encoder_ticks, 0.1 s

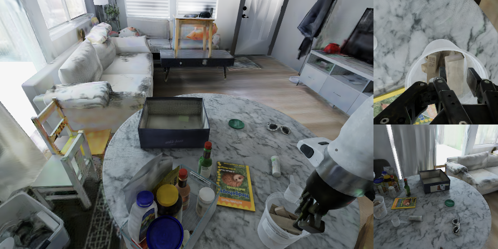R joints 5 -23 10 -167 7 145 -9, 330 79 146, 1 1 -100, -29 96 1, 33. Camera 371 443 586, 57 -55 -61, -66 -75 5
2105,1782,2157,151,2128,3702,1943,33

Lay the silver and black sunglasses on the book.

2101,1777,2162,168,2120,3673,1952,39
